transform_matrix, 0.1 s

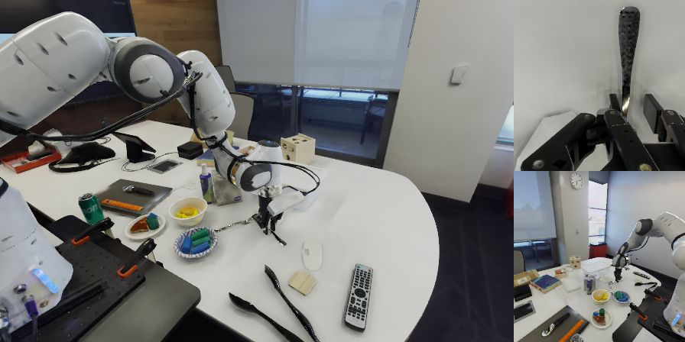R 574 -264 18, 0 1 -100, -91 41 1, 30. Camera -60 -619 642, 75 47 -46, 51 -86 -4
matrix: -0.406 -0.914 -0.002 0.574 -0.914 0.406 0.011 -0.264 -0.009 0.007 -1.000 0.018; gripper: 0.030

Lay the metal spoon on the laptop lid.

matrix: -0.407 -0.913 0.003 0.577 -0.913 0.407 0.007 -0.266 -0.007 0.000 -1.000 0.015; gripper: 0.000
